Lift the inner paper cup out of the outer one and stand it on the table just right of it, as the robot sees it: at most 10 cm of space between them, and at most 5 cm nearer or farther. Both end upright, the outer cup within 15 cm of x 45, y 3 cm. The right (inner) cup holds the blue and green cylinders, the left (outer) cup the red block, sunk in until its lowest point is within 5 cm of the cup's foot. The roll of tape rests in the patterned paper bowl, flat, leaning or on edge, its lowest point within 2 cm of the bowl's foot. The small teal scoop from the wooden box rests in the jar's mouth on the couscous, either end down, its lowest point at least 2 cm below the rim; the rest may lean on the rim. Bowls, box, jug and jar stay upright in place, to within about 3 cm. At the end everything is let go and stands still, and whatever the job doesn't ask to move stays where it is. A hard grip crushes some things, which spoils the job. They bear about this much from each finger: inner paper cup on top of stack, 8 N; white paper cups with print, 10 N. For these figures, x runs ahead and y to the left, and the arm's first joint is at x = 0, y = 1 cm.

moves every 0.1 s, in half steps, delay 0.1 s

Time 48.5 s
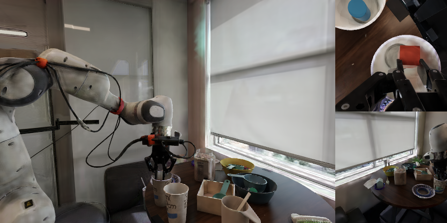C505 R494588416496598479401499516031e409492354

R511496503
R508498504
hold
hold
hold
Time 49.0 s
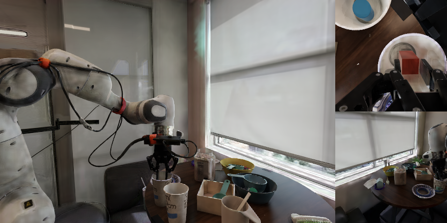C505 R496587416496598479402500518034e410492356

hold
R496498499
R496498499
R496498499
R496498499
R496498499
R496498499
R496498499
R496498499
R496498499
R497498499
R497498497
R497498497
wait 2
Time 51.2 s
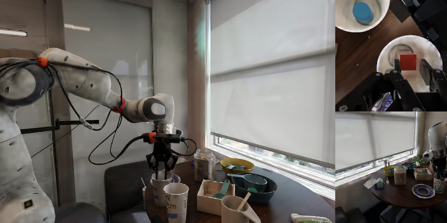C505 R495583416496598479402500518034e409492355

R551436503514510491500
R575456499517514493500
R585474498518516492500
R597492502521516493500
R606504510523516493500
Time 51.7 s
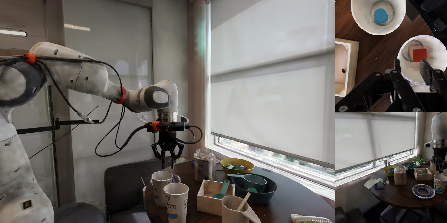C505 R505573414502599487404505526034e409492353

R612510515525516494500
R588512518520510496500
R590514518520510496500
R596516518522512495500
R608516516525514494500
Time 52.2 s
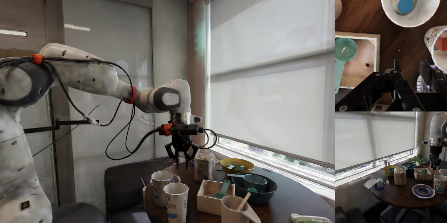C505 R519574414505600497407506535034e413492356

R590514511520510496500
R593518510519510494500
R599520513521512493500
R610522515525514492500
R592518511519510494500
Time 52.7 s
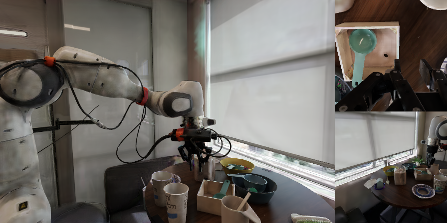C505 R532575414509599507410505543034e419493359

R595522508519510494500
R595522509521510493500
R598524511521510493500
R594524506519510494500
R586524506515508495500
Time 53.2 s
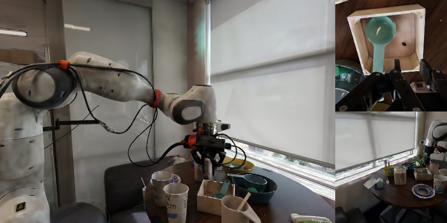C505 R546579414512597518414502550034e426495364

R574522508513506496500
R566518508513506494500
R557516507511504494500
R550514505509504495500
R547514504509504495500
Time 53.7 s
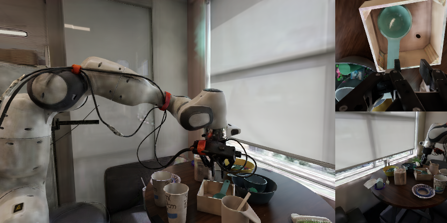C505 R553582414514596523416499554034e431497367

R547512504509504495500
R547514504509502495500
R543512503507502496500
R537510503507502496500
R533508504505500496500
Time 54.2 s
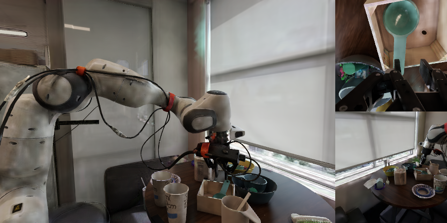C505 R556583414515596525417498555034e433498368

R529506505505500496500
R528506504
R527506504
R523508501
R517506501
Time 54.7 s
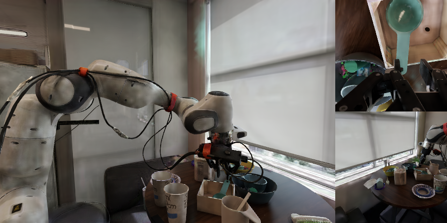C505 R559583414516595527417498555034e434498369

R509504501
hold
hold
R496496501
R496498499
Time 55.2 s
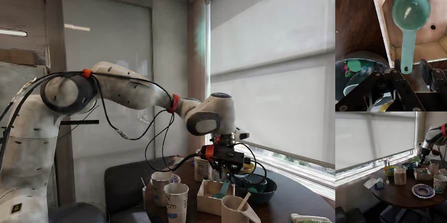C505 R561584414517595528417499555034e436499370

R496498499
R496498499
R496498499
R496498499
R496498499
R496498499
R496498499
R496498499
R496500499
R496500499
R496502499
R496502499
R496502499
R492518496499500503500
R490532495497500505500
R490542495498500507500
R494544496496500508500
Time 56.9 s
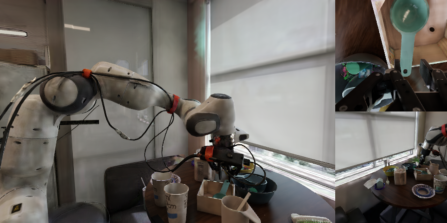C505 R559586414515595527417497555034e436499370

R502536499
R506532500
R507530502499500503500
R507530502499500503500
R509524501
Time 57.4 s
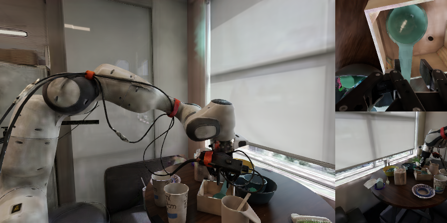C505 R558591413512596526417495556034e437500371

R511524501499500503500
R511524501
R511528501499500503500
R511524501
R513518500
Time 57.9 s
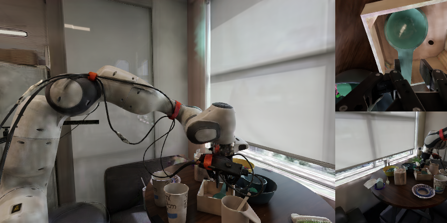C505 R557594413510596526417494556034e438500371

R513512500
R513508500
R513508502
R513508502
R513506502
R513504502
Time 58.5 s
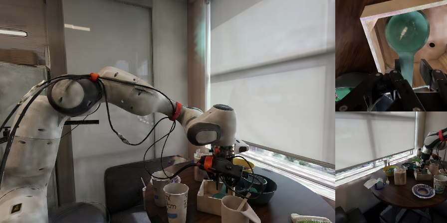C505 R557596413510596525417494556034e439501372

R511502503
R509500503
R505498503
hold
hold
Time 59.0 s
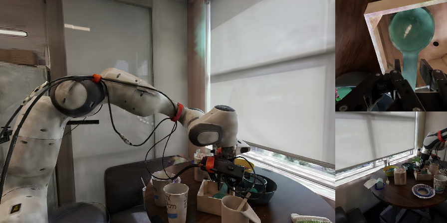C505 R559596413510596525417494556034e440502372

hold
hold
hold
R498500501500500500465
R498500501500500500465
R498500501500500500467
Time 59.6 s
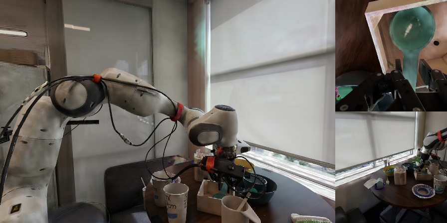C505 R559596413510596525417494556027e440502372

R498500501500500500477
R498500501500500500478
R497500499500500500478
R497500499500500500478
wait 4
R497490499
R498480501501500497490
R500466500503500495490
R500452500502500493490
R498434501503500491490
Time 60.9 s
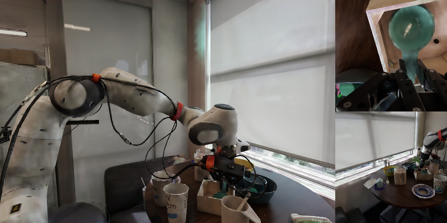C505 R560593414512596526417495556021e438501371

R496420499503500489490
R496412499502500487490
R493408498502500487490
R491434497501500489490
R491462497
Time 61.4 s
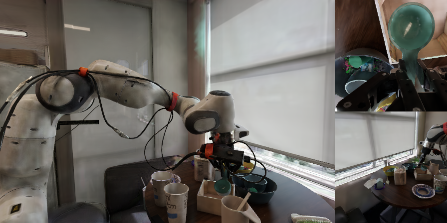C505 R561580414519594530416499555021e434498368

R491488497
R491504497
R491506497494502502490
R492504496494502500490
R495500497
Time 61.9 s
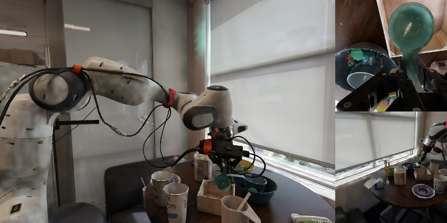C505 R560577414520593530416500555021e432497367

R495498497
R495498497
R497498497
R499498496
hold
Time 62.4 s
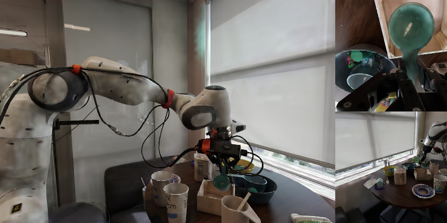C505 R559577414521594529417501555021e431497367

hold
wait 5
R500480521
R501460542498498501490
R500434578
R498418606494498502490
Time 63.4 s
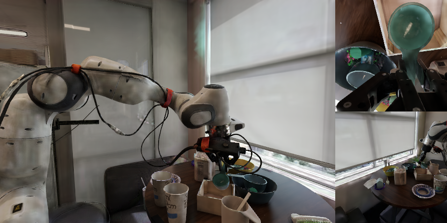C505 R559575416521593528417502555021e431497367

R498422612494498502490
R502436606492498502490
R508452596493498504490
R512474565493500504490
R514480565493500504490
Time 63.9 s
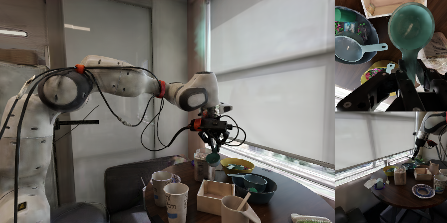C505 R556561436522594527416504554021e431498371

R514478569493500504490
R510472583493500504490
R510478570493498504490
R511480574493498504490
R512484578493498504490
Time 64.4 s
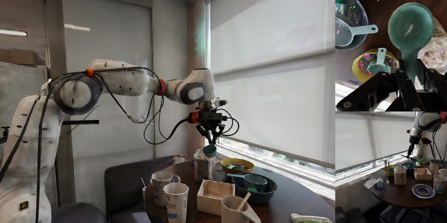C505 R556556448522594526416505554021e435501377

R512482589492500502490
R511488574492500502490
R510494579492500502490
R510498583493498504490
R511500593493498504490
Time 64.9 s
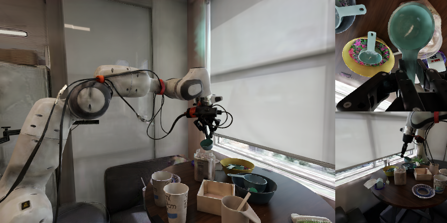C505 R556552463522595523416506553021e440506386

R512502572493498504490
R513516574492500502490
R514526569492500502490
R511526555494500502490
R510540537
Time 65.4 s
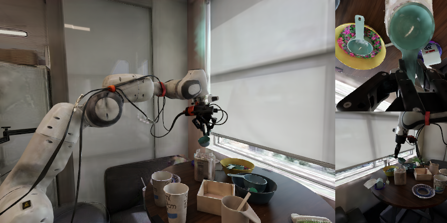C505 R556553475522595521415507553021e445513393

R510548518
R508544506
R507542502
R504540501
R503540501
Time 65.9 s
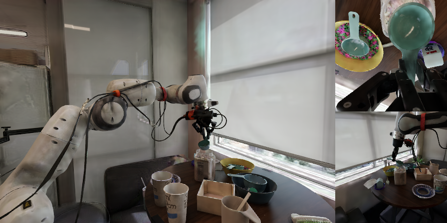C505 R557559479522596520416508553021e447516396

R501536502
R498530501
R498528501
R496528499
R496528499
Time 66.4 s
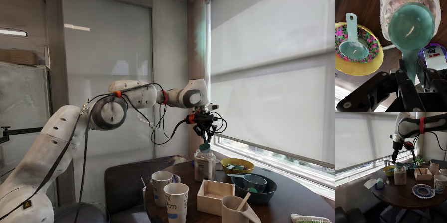C505 R557564479522596520416508553021e447516396

R495522497
R495516497
R495510497
R495508497
R493506498
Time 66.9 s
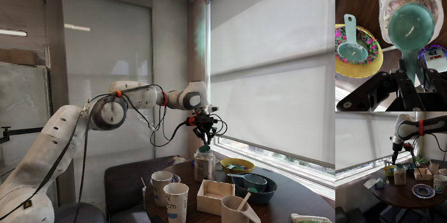C505 R558566479522596519416508553021e447516396

R493506498499498503514
R495506497501498502512
R495504497501498502512
R497502497501498502506
hold
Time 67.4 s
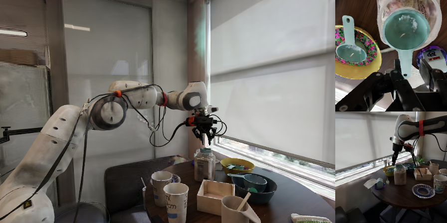C505 R557567479521596519416508553034e446516396

hold
hold
hold
hold
hold
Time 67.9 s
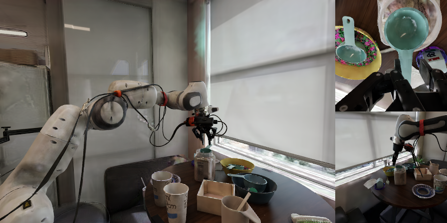C505 R557567479521596520415508553033e446515396

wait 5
R500476500
R500450500
R506442487501498502500
R515442474503498503500
R526466450504496507510
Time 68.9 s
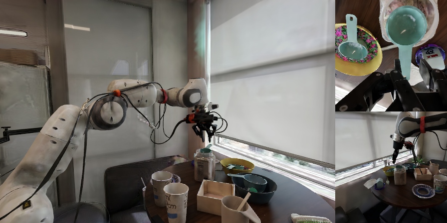C505 R557560477521596520415508552033e447515394

R533488433507494508510
R534502430507494510508
R532512429510494512500
R527520428510492512500
R525524427512492511500
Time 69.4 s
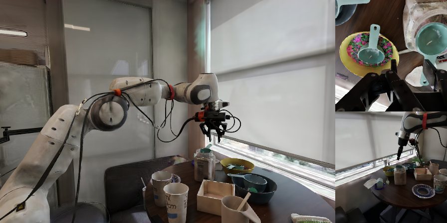C505 R566560463517596523413504550044e451515390

R513520448509494510500
R513520448509494510500
R512520446511492509500
R518524438512492511500
R513520448511494509500
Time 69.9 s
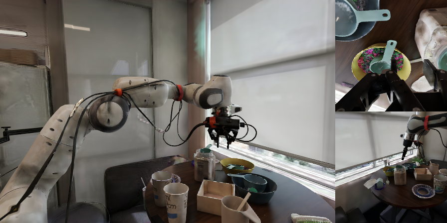C505 R572564450513595528411498546044e454515384

R516522445511494509500
R518524444512494511500
R522530438512492511500
R521524453511494509500
R527530452511494509500
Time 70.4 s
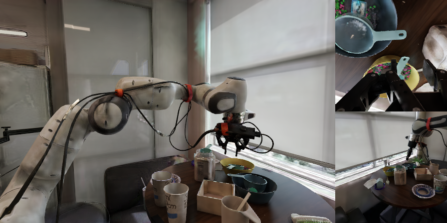C505 R576568437508594532410493544044e457516380

R528534451511494509500
R534536443511492509500
R532528456511494507500
R536528455511494507500
R537530457510494505500
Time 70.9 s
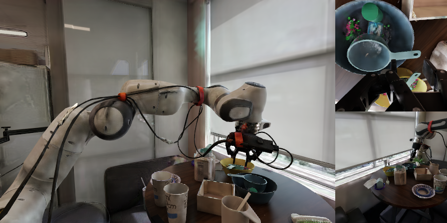C505 R580575424502593537409486540044e462519374

R537530459510494505500
R538530461510494505500
R534526468510494505500
R529522478510496505500
R525520488508496504500
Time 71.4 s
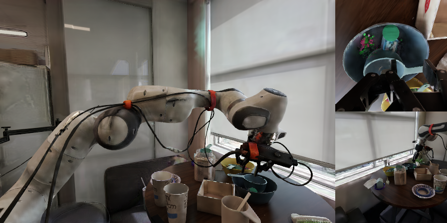C505 R584580415499591540409482537044e467523371

R521516493507496502500
R518512498505496503500
R516510499505496503500
R516508497505498503500
R518510496507498502500
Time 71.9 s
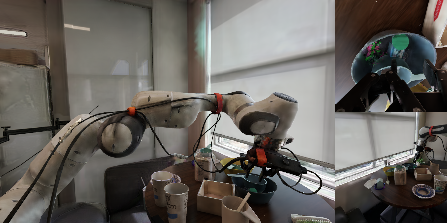C505 R587583411497591542409481535044e471527369

R516510497507498502500
R513508502505498503500
R510504505
R507502510
R506500513
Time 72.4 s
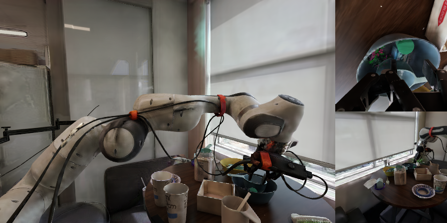C505 R588584409496590543408480535044e472530368

R506500511
R506500511
R507500508
R508500504
R504500501
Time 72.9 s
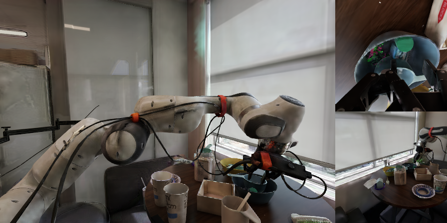C505 R588584411495590544408479534044e473532368

hold
hold
hold
hold
hold
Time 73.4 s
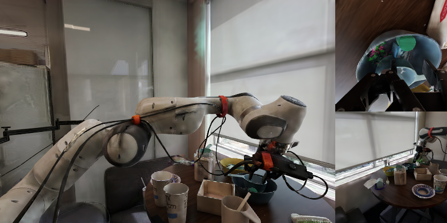C505 R589584410496590544408479534044e474533368

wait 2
R494514502
R490530503499500504500
R488542502498500507500
R490546501498500507500
R492538501
R494532500
R494526500499500503500
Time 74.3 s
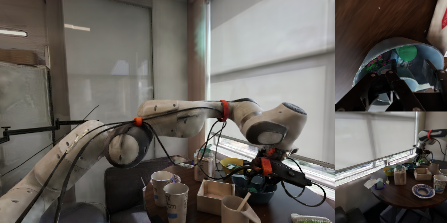C505 R587591411492590544409475534044e475534368

R496524499
R498520501
R498522501498500501500
R500524500
R500526500
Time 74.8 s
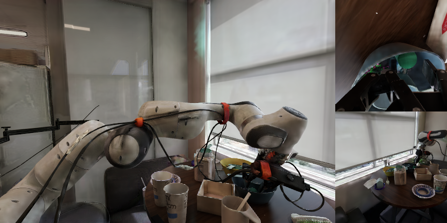C505 R586594411490590543410473534044e475534368

R500522500
R502516499
R504510501
R506508500
R506508500
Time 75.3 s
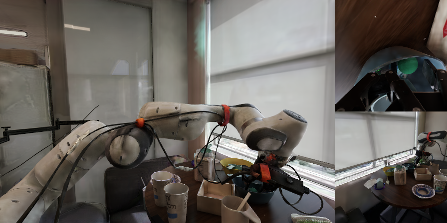C505 R586595411489590543410473534044e475534369

R504506499
R499504498
R497500497
R497496497
R497494497
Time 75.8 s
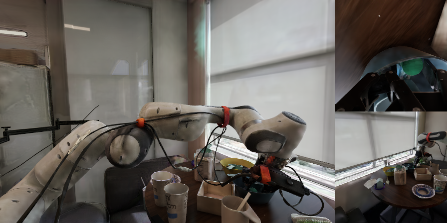C505 R587597411491590543410474534044e475534369

R497496497
R497498497
hold
hold
hold
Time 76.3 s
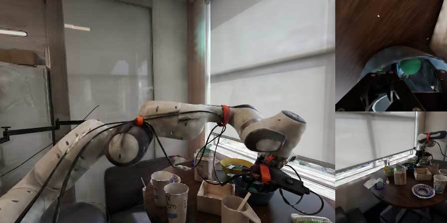C505 R586596411491590543410474534044e474533369

hold
hold
hold
R501500502501500502460
R501500502501500502460
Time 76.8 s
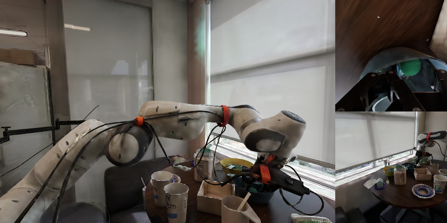C505 R586596410490590543410474534041e474533369

R501500502501500502460
R501500502501500502468
R501500502501500502471
R501500502501500502471
R501500502501500502471
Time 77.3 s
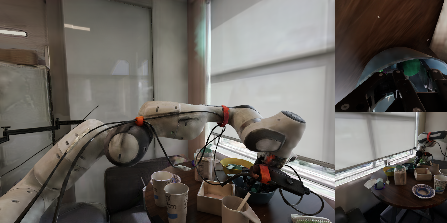C505 R586596410490590543410474534028e474533369

hold
hold
hold
hold
R504490492
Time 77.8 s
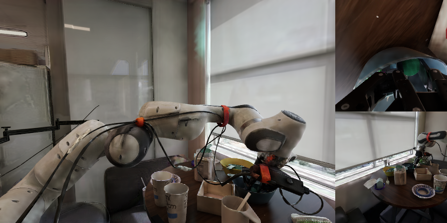C505 R586596411490590542409474533028e475534369

R503480489
R501470485
R501466483
R503454484501502497490
R507446483500502494490
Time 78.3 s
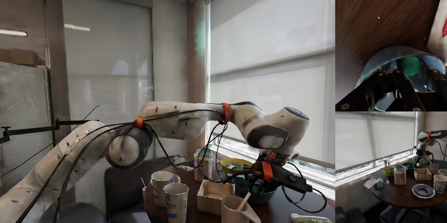C505 R586592408490590543410474534028e475534367

R510426486503502491490
R510408486503500489490
R503424491503500491490
R499448496503500495490
R496474499
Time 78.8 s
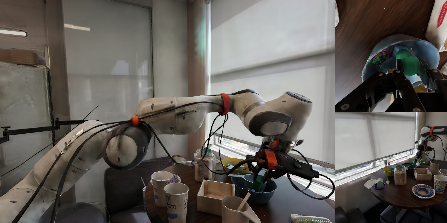C505 R589580405496590544408479534028e475534366

R492490502
R495496504
R495496504
R494496502
R496496499
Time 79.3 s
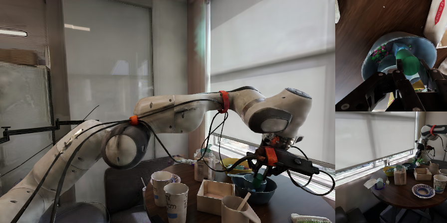C505 R589579406496590544408479534028e475533365

R496496499
R496496499
R496498499
R496498499
hold
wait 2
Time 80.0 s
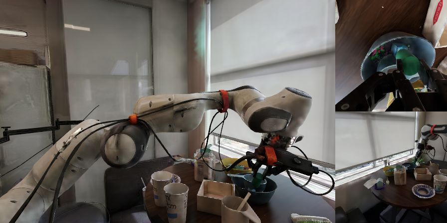C505 R588578406495590544408479534028e474532365

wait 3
R503500501
R503500501
R503500501
R503500501
R504500501
R503500501
R503502501
hold
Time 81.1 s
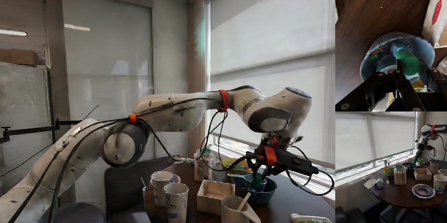C505 R588578406495590544408478534028e474532365

hold
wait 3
R476486497492500501490
R451472492482500502490
R426464484473500502490
R407458479467500502490
